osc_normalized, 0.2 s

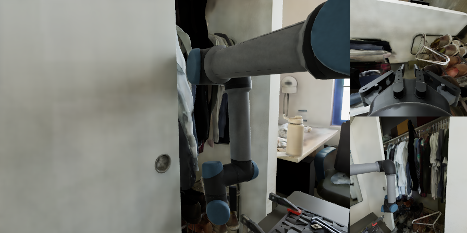R 551 -148 -40, 65 -73 -22, -15 16 -98, 29. Camera 30 474 405, 80 -59 -12, -60 -80 -3

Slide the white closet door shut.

[-0.171, 0.070, 0.351, 0.027, 0.033, 0.088, 0.86]
